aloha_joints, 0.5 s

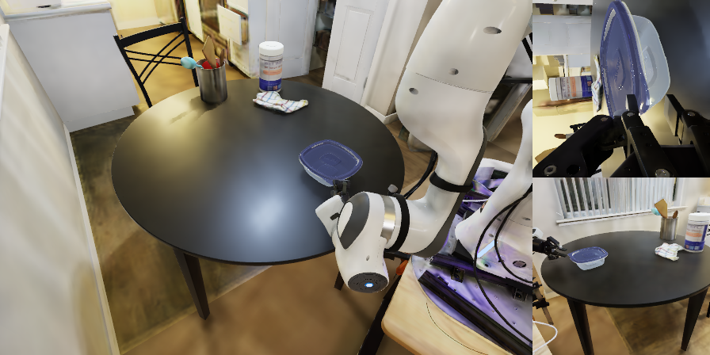R joints 34 30 17 -139 -75 95 82, 382 112 63, 53 -80 -28, -16 23 -96, 31. Camera 208 678 631, 43 -58 -69, -79 -61 2
[0.590, 0.528, 0.295, -2.429, -1.311, 1.657, 1.437, 0.35]

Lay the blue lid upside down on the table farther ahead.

[0.576, 0.536, 0.271, -2.424, -1.333, 1.674, 1.443, 0.34]
